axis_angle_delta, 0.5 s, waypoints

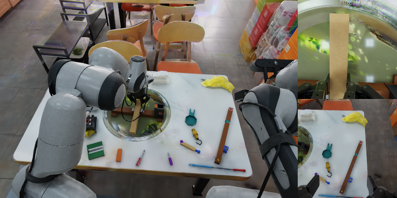R 350 -335 400, 48 0 -88, 2 -100 1, 89. L 603 118 5, -1 2 -100, -7 -100 -2, 31. Camera -120 -2 952, 63 5 -78, 8 -100 0

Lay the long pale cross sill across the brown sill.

right position: 0.0 0.0 0.0
left position: 0.0 0.0 -1.0; rotation: -0.07 -0.66 0.74 0.1; gripper: 0.0
